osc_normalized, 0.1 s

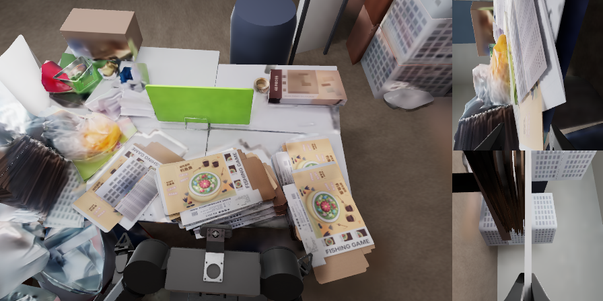R 149 -439 36, 78 -62 4, -4 0 100, 4. L 185 463 52, 94 24 -24, -23 -6 -97, 33. Camera -101 -35 1410, 51 2 -86, 5 -100 1

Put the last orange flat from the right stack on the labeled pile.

[0.000, 0.000, 0.000, 0.000, 0.000, 0.000, 1.00, 0.000, 0.000, 0.000, 0.000, 0.000, 0.000, 0.32]
